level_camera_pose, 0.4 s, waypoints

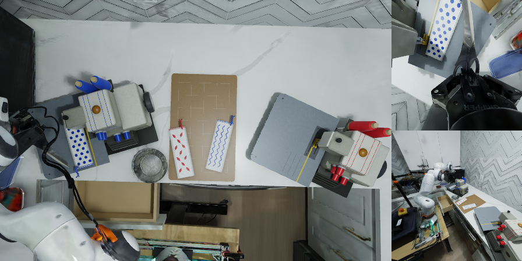R -559 984 33, 0 100 0, -75 0 -67, 22. Camera 1147, 0 100 3, 100 0 0
R360746258500600500425500433022

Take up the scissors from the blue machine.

R360746259500600500425500433000
